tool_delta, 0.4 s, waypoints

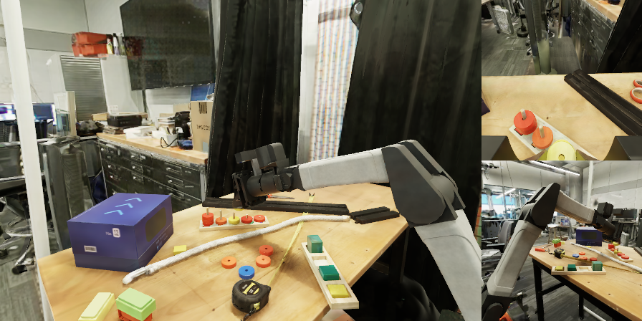R -11 314 740, -61 38 70, 75 1 66, 32. Camera 393, -1 23 97, 100 2 0

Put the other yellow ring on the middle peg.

R484499519500499502488
